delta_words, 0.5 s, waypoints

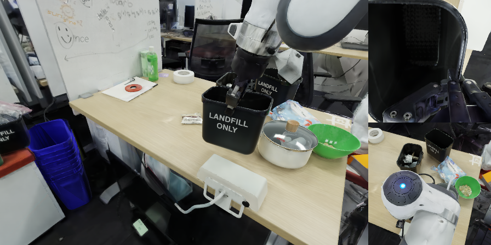R 128 257 464, -16 98 14, -49 5 -87, 4. Camera 468, 1 54 84, 100 -1 0

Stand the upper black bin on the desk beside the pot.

R right 5 down 32 near 2 tipaway 1 ccw 1 tipright 1 close 4
